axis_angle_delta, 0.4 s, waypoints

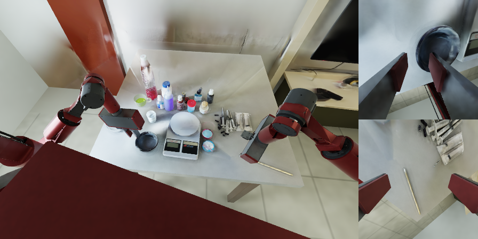R 482 -141 107, 34 0 -94, 90 -28 33, 92. L 386 334 64, 1 -25 -97, 6 -97 25, 32. Base. Head 19 54. Camera 93 23 711, 55 19 -81, 33 -94 1

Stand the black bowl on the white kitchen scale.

right position: 0.0 0.0 0.0; rotation: 0.16 -0.90 0.41 0.1; gripper: 9.2
left position: 0.1 -0.5 -3.4; rotation: 0.23 -0.91 0.34 0.8; gripper: 3.2
base: 0.0 0.0 0.0
head: -0.1 -0.1
